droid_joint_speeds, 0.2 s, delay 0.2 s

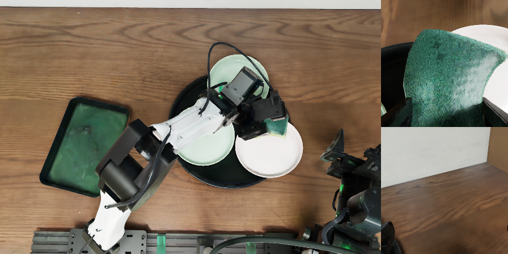R joints -23 10 13 -11 -3 4, 226 -338 224, 93 -34 -16, -35 -93 -5, 96. L joints -43 121 84 -19 30 31, 316 -158 88, 1 -69 -73, -99 -8 6, 53. Camera 25 31 899, 32 1 -95, 2 -100 -1

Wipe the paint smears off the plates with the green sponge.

[0.00, 0.00, 0.00, 0.00, 0.00, 0.00, 0.00, 0.19, 0.12, 0.11, 0.22, -0.42, -0.13, 0.62]
